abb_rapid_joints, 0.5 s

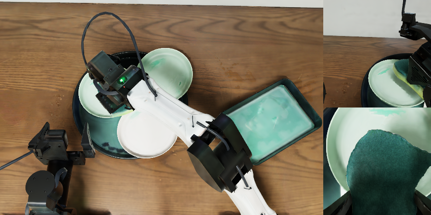R joints 48 132 112 -47 1 6, 365 153 88, 27 27 -92, 70 -72 -1, 53. L joints -1 2 2 -8 -1 -1, 242 250 175, 99 1 -14, 1 -100 2, 95. Camera 29 16 901, 35 0 -94, 2 -100 1
T_ROB_R: MoveAbsJ [47.7,131.7,111.8,-47.2,1.1,5.7], vmax, fine, tool0;
T_ROB_R: g_MoveTo 53.1;
T_ROB_L: MoveAbsJ [-1.2,1.9,2.2,-8.4,-1.1,-1.0], vmax, fine, tool0;
T_ROB_L: g_MoveTo 95.2;

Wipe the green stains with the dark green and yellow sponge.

T_ROB_R: MoveAbsJ [46.2,141.9,125.8,-50.4,-0.4,0.9], vmax, fine, tool0;
T_ROB_R: g_MoveTo 12.2;
